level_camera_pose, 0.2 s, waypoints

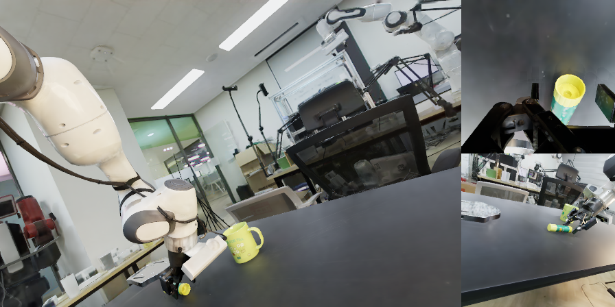R -282 260 688, -43 82 39, -66 1 -75, 64. Camera 281, 3 -5 100, 90 44 0
R429565422457582539434501425064

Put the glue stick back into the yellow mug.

R428562423467590529434500425063
